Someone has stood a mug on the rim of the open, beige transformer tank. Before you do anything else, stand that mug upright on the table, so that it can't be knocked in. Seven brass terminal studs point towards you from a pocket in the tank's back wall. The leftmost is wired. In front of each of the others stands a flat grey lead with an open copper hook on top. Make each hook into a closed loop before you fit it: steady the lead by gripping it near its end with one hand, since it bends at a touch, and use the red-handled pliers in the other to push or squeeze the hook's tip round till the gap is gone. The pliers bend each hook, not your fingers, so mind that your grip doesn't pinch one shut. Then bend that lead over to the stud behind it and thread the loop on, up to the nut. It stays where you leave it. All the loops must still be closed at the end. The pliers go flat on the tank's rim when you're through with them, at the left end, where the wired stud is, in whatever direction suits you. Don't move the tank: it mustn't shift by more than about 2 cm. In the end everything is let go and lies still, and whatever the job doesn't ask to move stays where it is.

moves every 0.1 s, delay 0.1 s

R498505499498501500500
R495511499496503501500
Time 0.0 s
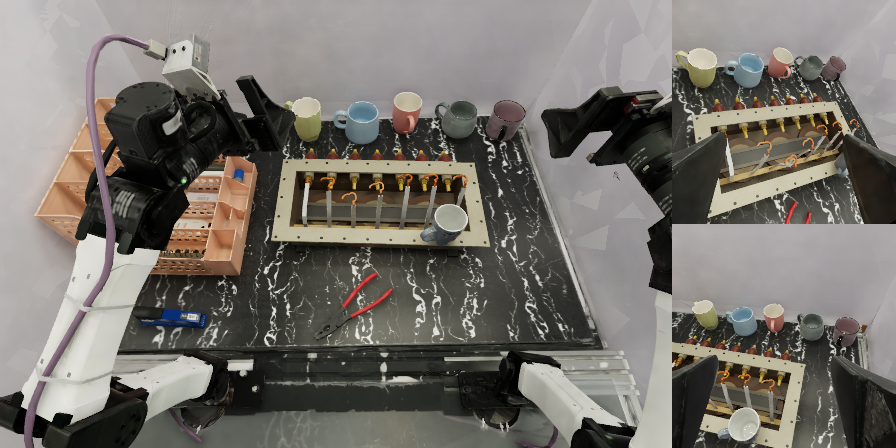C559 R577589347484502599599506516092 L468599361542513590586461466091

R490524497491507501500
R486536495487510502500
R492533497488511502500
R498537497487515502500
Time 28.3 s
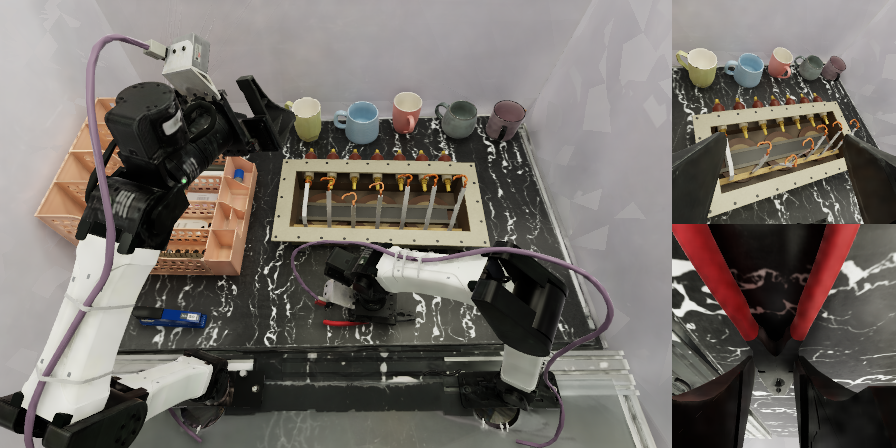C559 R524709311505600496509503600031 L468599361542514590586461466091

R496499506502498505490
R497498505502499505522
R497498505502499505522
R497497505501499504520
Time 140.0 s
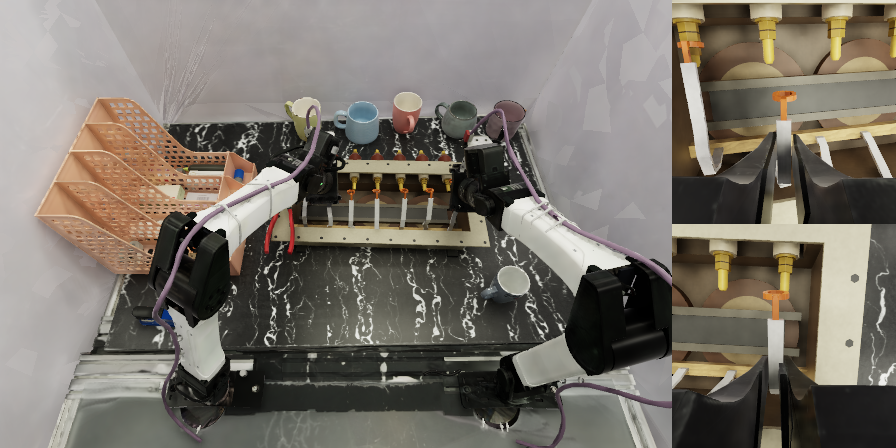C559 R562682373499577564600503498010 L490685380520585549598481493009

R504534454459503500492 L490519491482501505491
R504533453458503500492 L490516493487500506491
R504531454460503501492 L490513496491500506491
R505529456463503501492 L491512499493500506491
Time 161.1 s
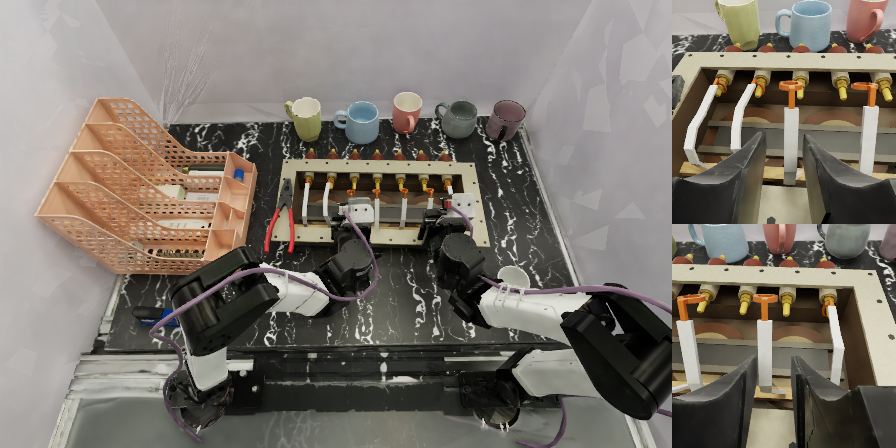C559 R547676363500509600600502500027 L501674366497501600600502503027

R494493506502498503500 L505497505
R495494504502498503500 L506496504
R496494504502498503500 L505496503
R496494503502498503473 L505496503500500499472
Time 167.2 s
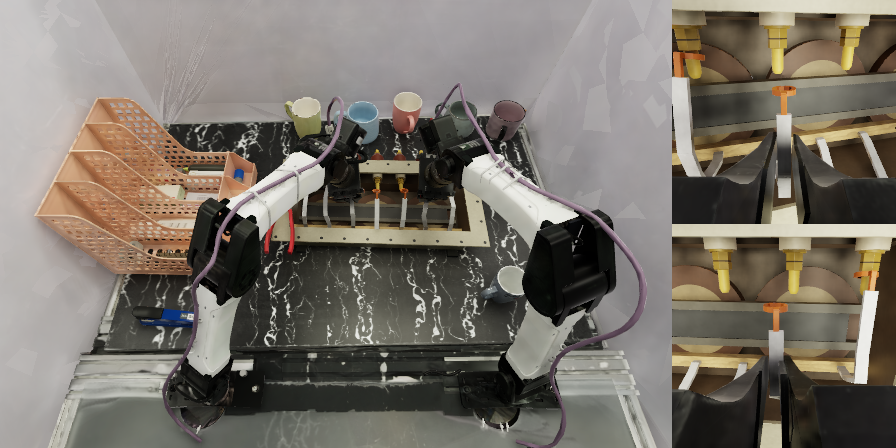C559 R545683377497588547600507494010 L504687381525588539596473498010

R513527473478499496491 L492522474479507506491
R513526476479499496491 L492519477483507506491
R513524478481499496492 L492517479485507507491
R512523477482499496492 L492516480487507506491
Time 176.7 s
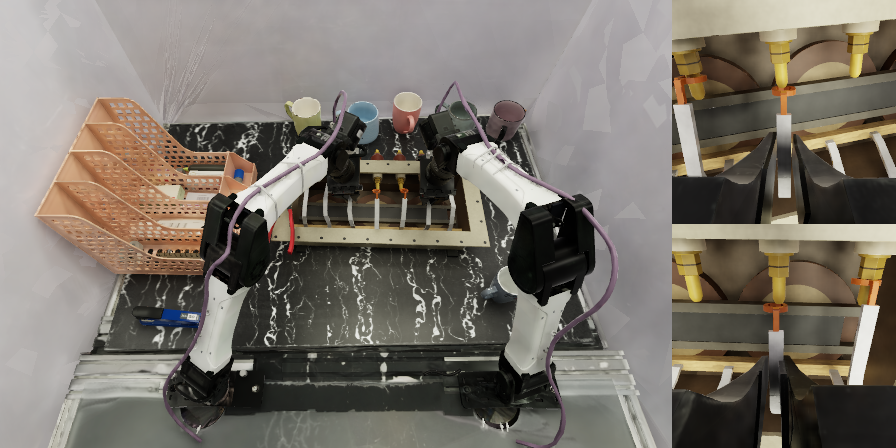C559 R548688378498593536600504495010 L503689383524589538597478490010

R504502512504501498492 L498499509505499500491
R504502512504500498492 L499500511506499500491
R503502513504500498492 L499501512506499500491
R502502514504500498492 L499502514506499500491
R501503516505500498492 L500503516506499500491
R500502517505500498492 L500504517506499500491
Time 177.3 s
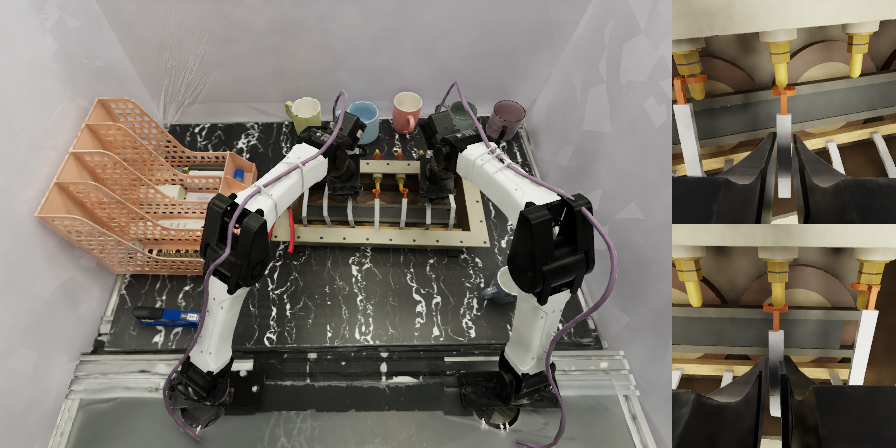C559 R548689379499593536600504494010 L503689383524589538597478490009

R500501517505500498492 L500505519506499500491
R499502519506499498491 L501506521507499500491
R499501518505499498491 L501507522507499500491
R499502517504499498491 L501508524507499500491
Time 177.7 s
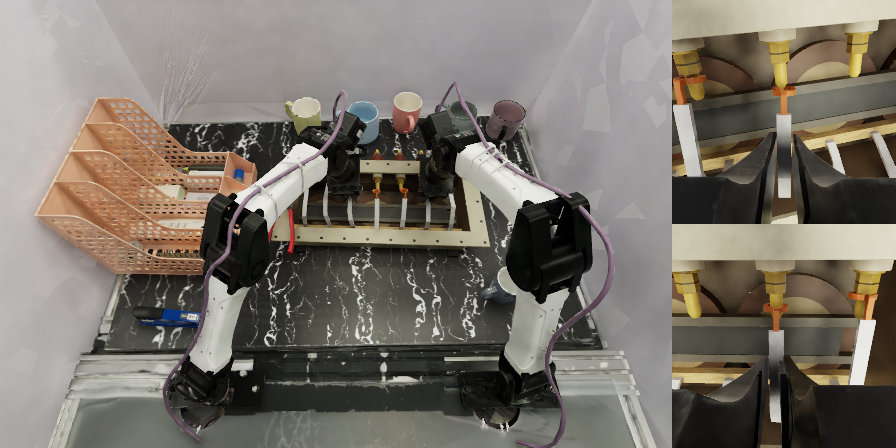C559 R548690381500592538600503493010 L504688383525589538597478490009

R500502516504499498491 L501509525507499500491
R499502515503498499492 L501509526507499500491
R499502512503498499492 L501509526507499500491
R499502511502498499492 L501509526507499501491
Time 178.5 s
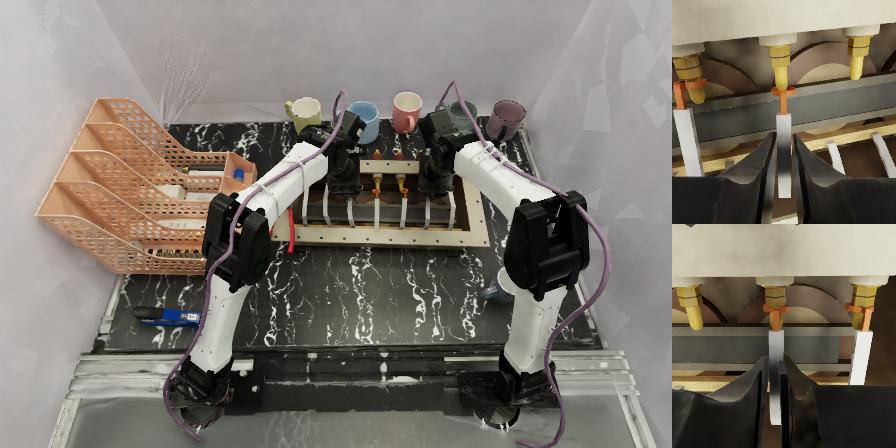C559 R548690382501592539600503492010 L504689385525589538597477490009

R499502510503498499492 L501507522507499500491
R499502510503498499492 L501505514505499501491
R499502510503498499491 L500504508503499501491
R499502510503498499491 L500504508503499501491
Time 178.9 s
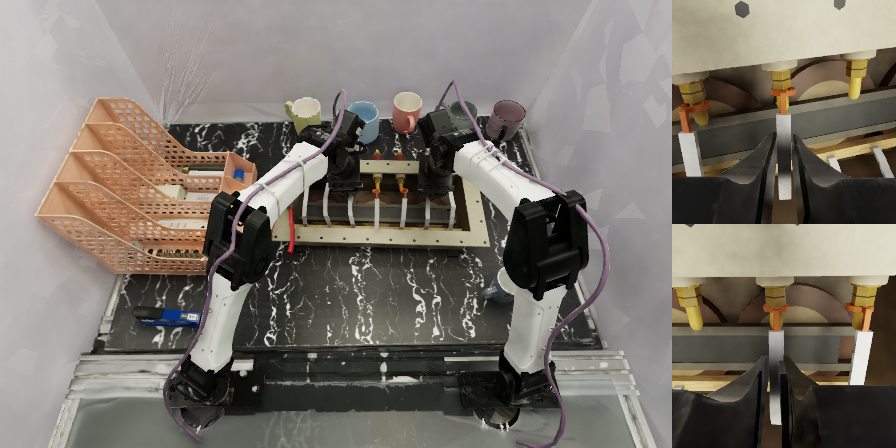C559 R548690382501592539600502492010 L504690388525588540597477489009

R499501509503499499491 L500502507
R499499507 L500500506
R499498506 L500498505503500500491
R500497505503500500491 L500496504
R501497505503500500514 L500496504503500500514
R501497505503500500513 L500496504502500500513
R500497505503500500513 L500496504502500500512
R502499499 L496503494498500502500
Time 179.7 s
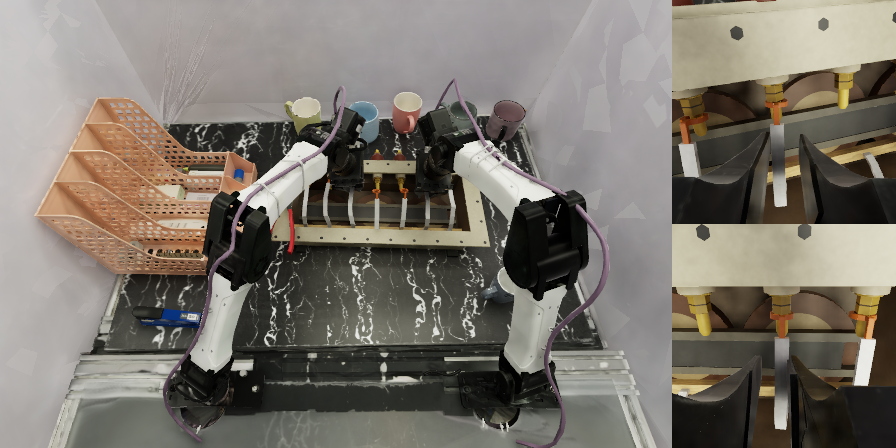C559 R547689385498590543600505493022 L505686393528583548596475487022

R505501494497500498500 L494511485493500504500
R505501494497500498500 L494515480491500505500
R505501494497500498500 L493516479490500505500
R504496491497500498500 L491511477490500505500
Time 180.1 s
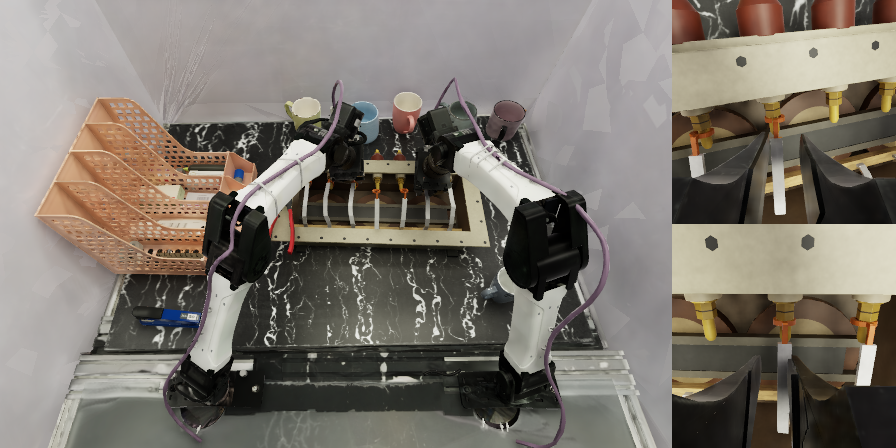C559 R547689385498590543600505493022 L505685394529582550596474487022

R504491489497500498500 L489506477490500505500
R503481484 L486495474490500505500
R502470481501500498500 L484483472490499504500
R502464475510500499500 L476477475489498506500
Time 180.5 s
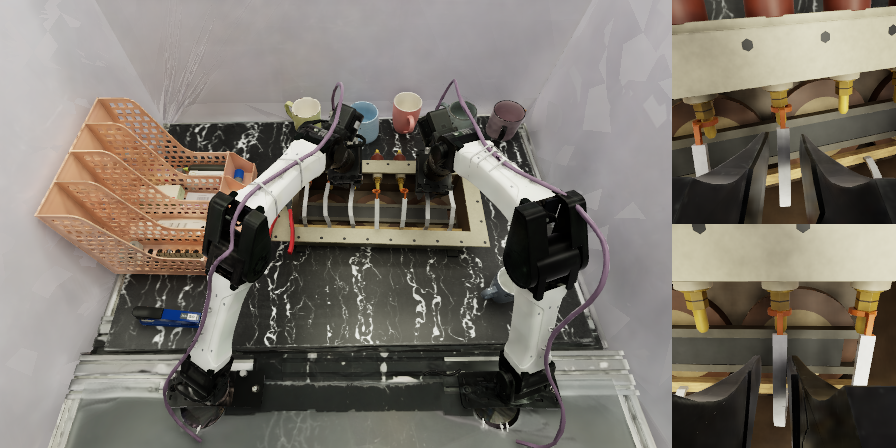C559 R548689382500592538600503493022 L503687391525586544597477488022

R501458469518500499500 L469472479488497507500
R500461463525499498500 L462475484486496509500
R496465468529500499500 L452490486482494512500
R495472475532500499500 L454514486480495513500
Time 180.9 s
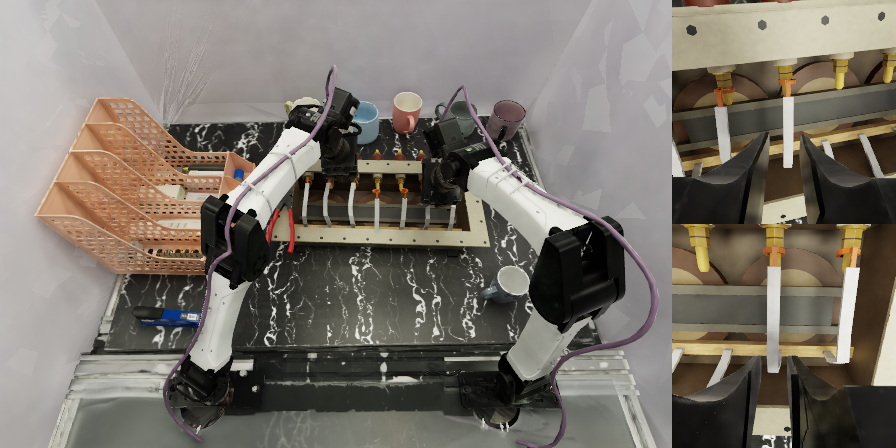C559 R548679367500584555600502497022 L497673392522587544597479493022

R496477477533502500500 L460533481478497514500
R496479478534502500500 L471536476480499512500
R496478478534503501500 L481525480486500509500
R494477479535503501500 L487513484491501506500
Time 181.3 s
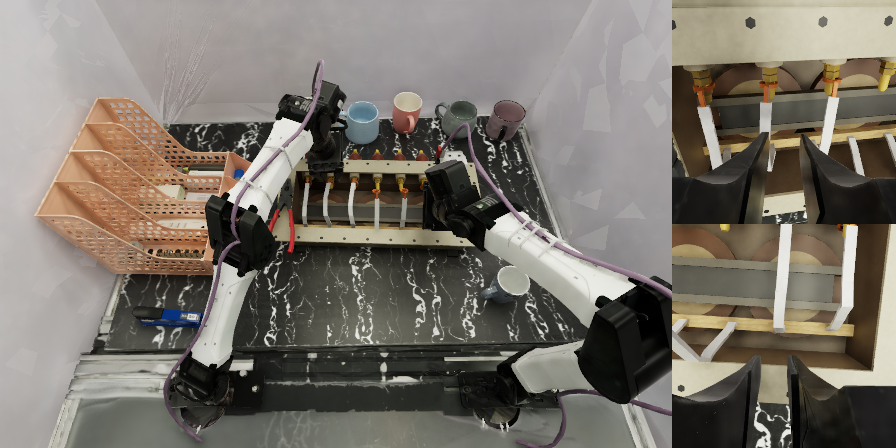C559 R546677356499566575600500501022 L491680390515593533599485497022

R493478480535504501500 L489509488493500505500
R486481487535504502500 L489509488493500505500
R479483495534505502500 L489509488493500505500
R475484505532505502500 L489509488494500505500
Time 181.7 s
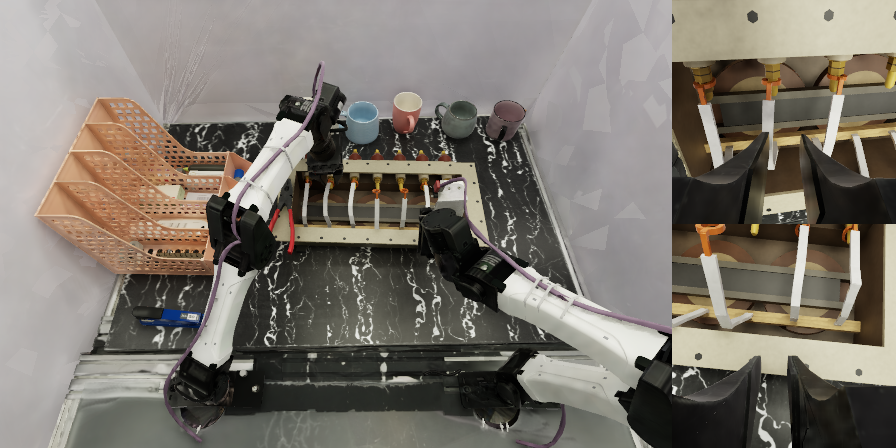C559 R539677349497543590600499504022 L490680390515593532599485496022

R477485510529506502500 L489509488494500505500
R482485512525506503500 L490508489494500504500
R491485510519506503500 L492503492496500503500
R495485510516505504505 L495500496
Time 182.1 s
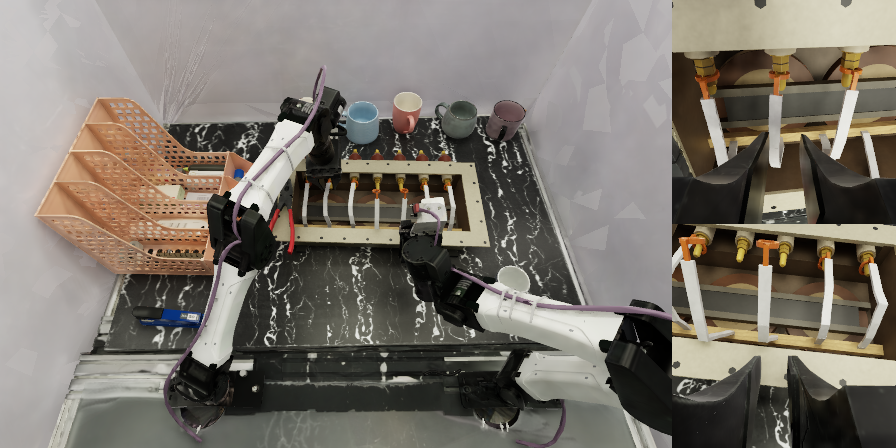C559 R533677351498526596600497503022 L489682387512595528599489497022

R498488510513504503505 L497499498
R499495509510503502500
R500500508508502500500 L501498501
R501499506507501500500 L501499501
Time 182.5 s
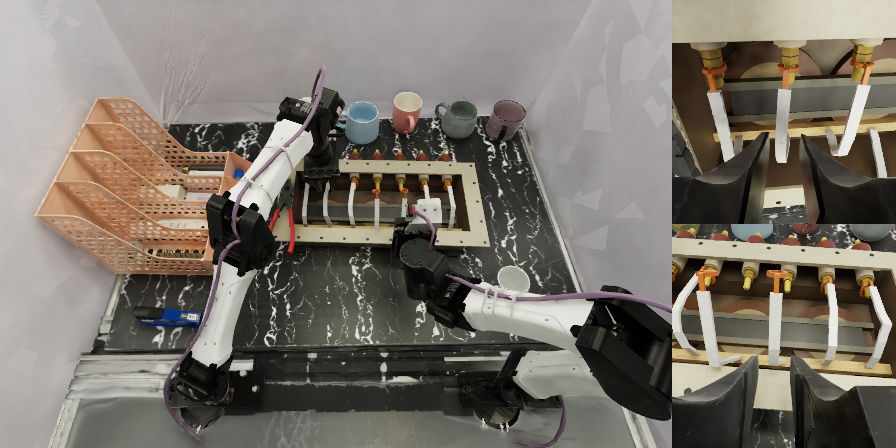C559 R530675355499517599600499501026 L488683386511596527599490497022

R503499506506501500500 L501498501
R504500506505501500500 L501498502
R505501506504501500500 L501498501
R506502504503502500500 L501498501
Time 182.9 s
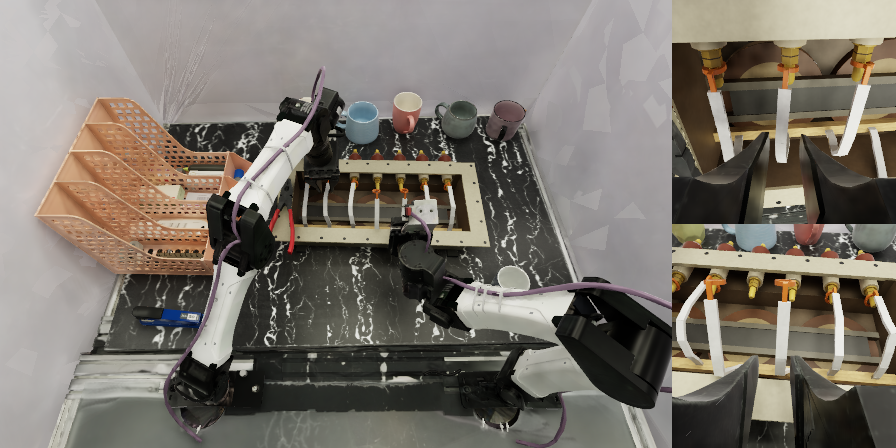C559 R529675357499513599600499501026 L488683386511596527599490497022

R506502502 L501498501
R505502500 L501499501
R506502499 L501499501
R506503499 L501499501
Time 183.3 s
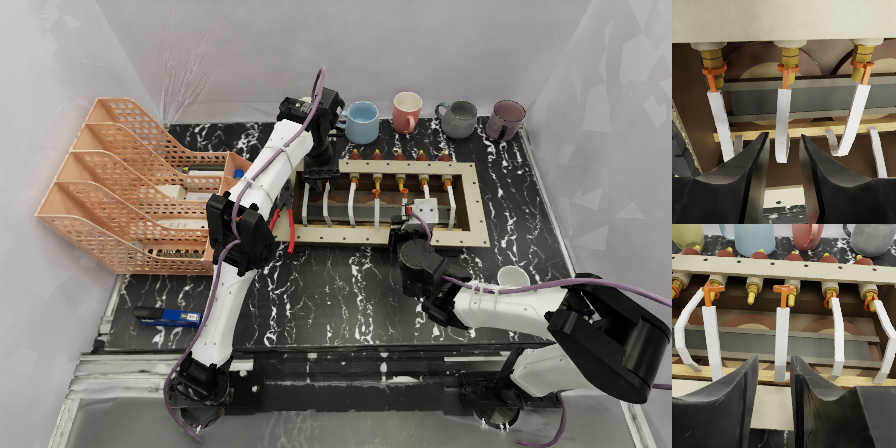C559 R529675358499511599600500501026 L488683386511596527599490497022

R506504499 L501499501
R506504499 L501499501
R504502500 L501499501
R502500500
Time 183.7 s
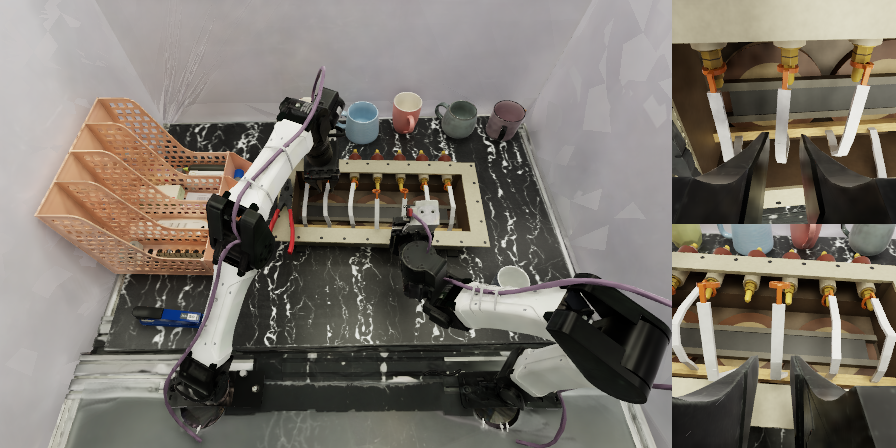C559 R531676357500511599600499500026 L488683387511596527599490497022

hold
hold
hold
R501500505502500501500 L499502500503502497500
R500500509505500502500 L499506500505504495500
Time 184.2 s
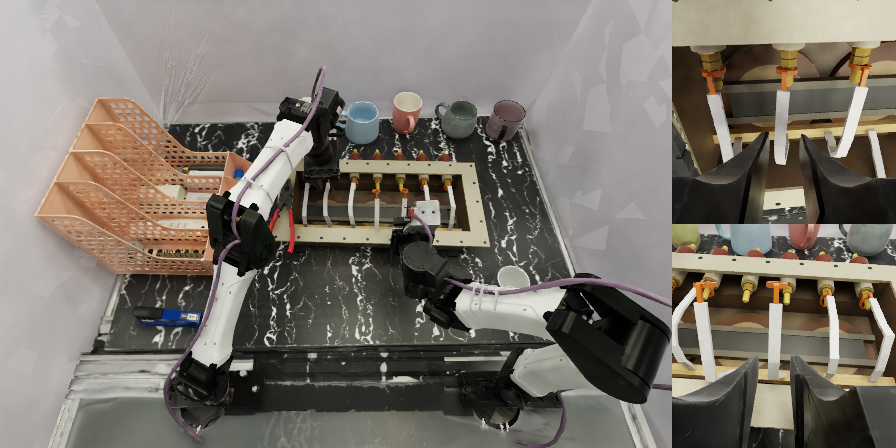C559 R531675357500510599600499500026 L488683387511596527599490497022

R500500513505500503500 L500507502506504494500
R498499514504499502500 L504498512509503492500
R496494513504498503500 L507496516509502493500
R495492509503498503500 L506497512506502495500
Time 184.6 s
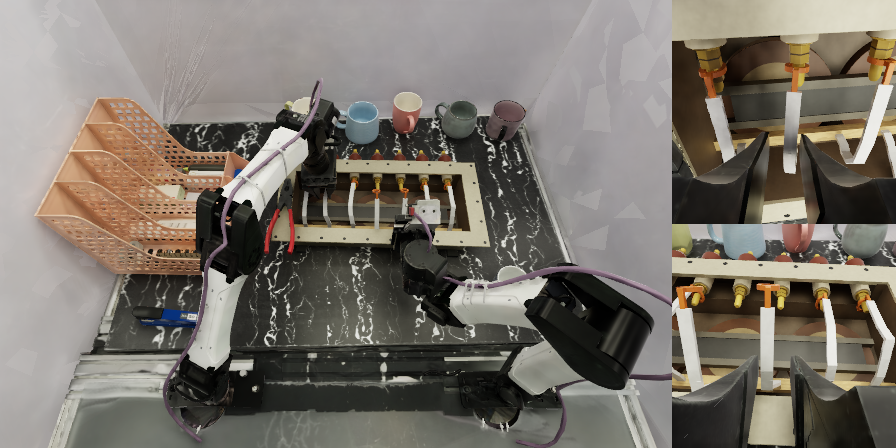C559 R533678361502507600600500498026 L486688387514594530599487494022

R494492509502498502500 L505500508504502496500
R493492510502498502500 L506500505503502497500
R493493513502498502500 L505503504502501497500
R493492513502498502500 L505501504
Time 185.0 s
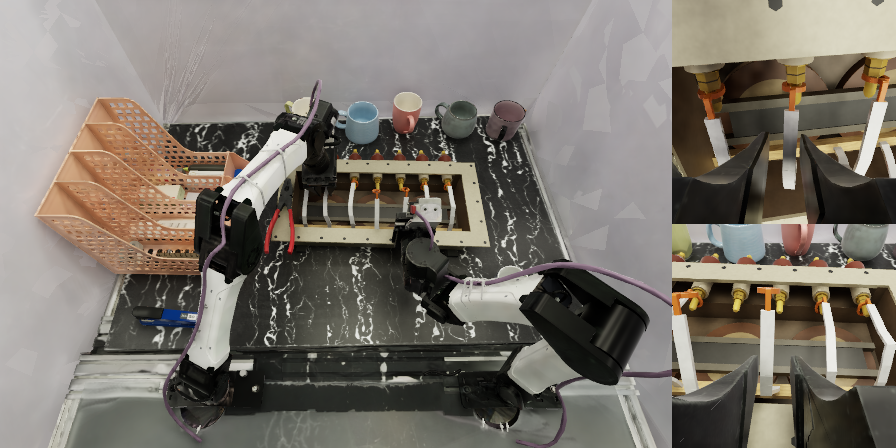C559 R533678363503507600600500497026 L487690388515594532599486493022

R492491511502498502500 L505500503
R491489509502497502500 L504499503
R491489508502497502500 L504500501
R491489507502497502500 L503500500
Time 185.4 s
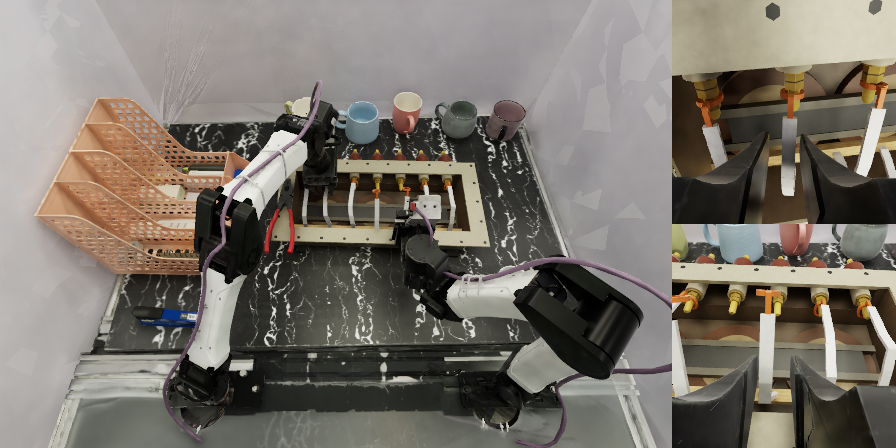C559 R533678364503507600600499497026 L487690389516593533599486493022

R491490506502498502474 L503500500499501498478
R491490505502498502474 L503499499499501498478
R492490505502498502483 L502499499499501499487
R494491504502499502491 L500500499499500500491
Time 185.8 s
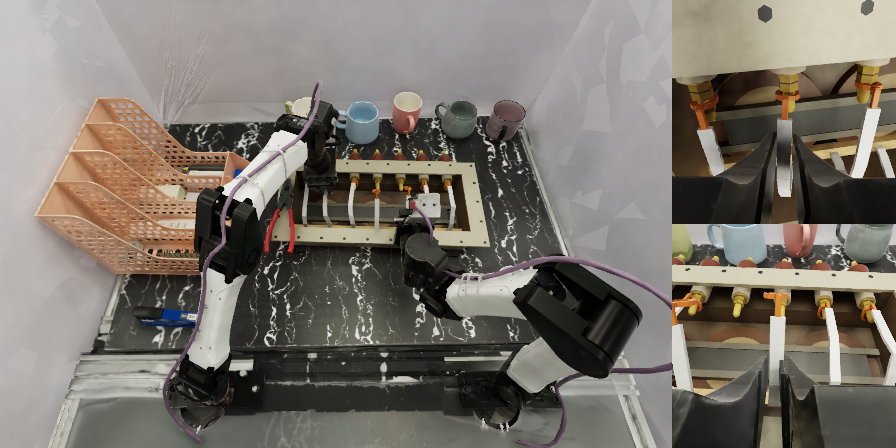C559 R532678365502507600600500498010 L488690389517593533598484492010

R495491503502499502491 L500500500499500500491
R496492503502499502491 L500500500499500500491
R497492502
R497492501502499502491
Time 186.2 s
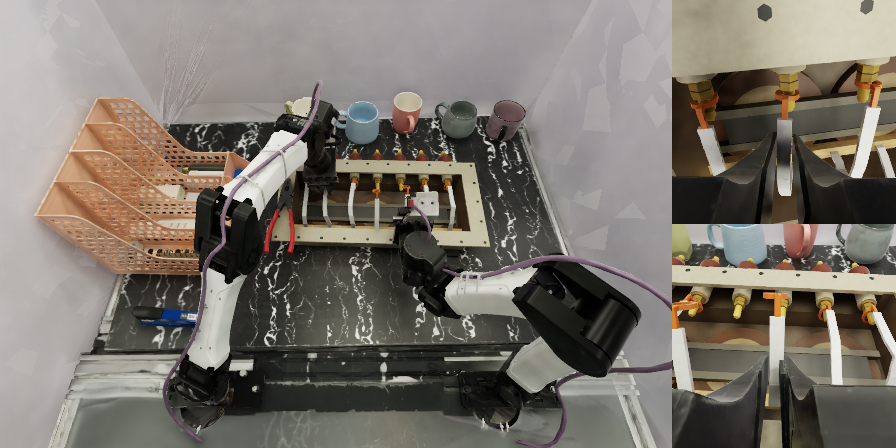C559 R532678365502508600600499498010 L488689389518593532598484492010

R497493501502499502491
R497493501
R497493501502499502491
R498493501502499502491
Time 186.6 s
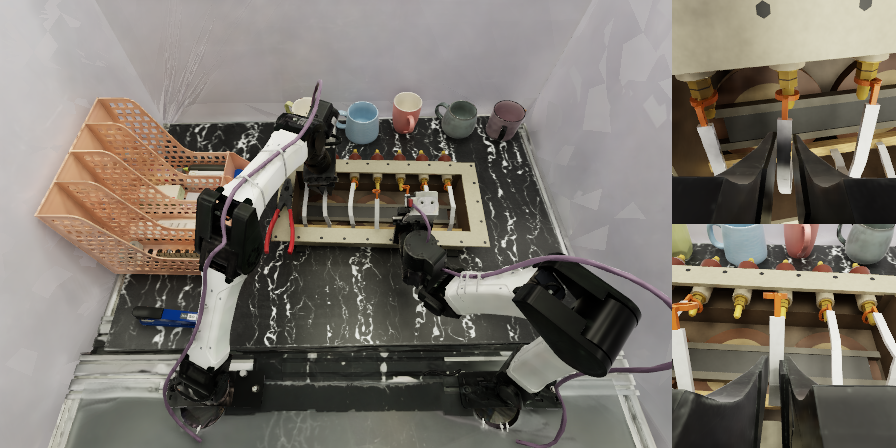C559 R532678366501508600600499499010 L488689388518593532598484492010

R498493501
R498493501502500502491
R498493500502500502491
R499494500
